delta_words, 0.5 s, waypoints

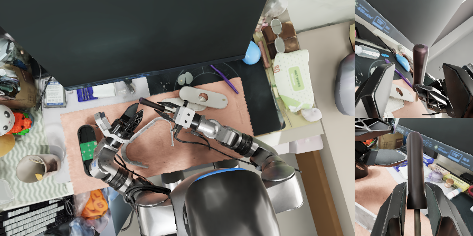R -53 620 82, -93 8 37, 36 -9 93, 20. L -113 595 73, 62 -15 77, 41 -78 -48, 50. Camera 750, 0 100 8, 100 0 0

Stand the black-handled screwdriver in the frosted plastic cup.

R right 0 tipaway 0 close 20 L right 25 up 4 away 29 tipnear 1 tipleft 1 close 50
